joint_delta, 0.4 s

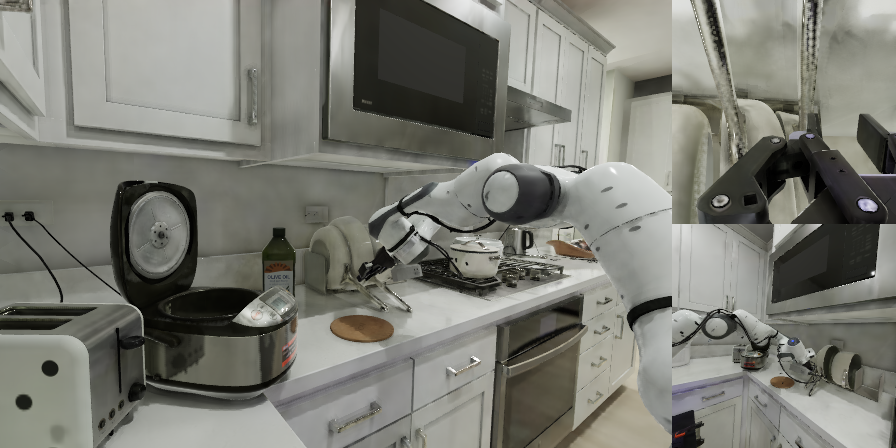R joints -16 38 4 -85 46 163 -60, 845 -183 103, 73 10 -68, -11 99 3, 32. Camera -9 569 385, 80 -59 -8, -59 -81 2

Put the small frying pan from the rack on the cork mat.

R519606484628485505522501
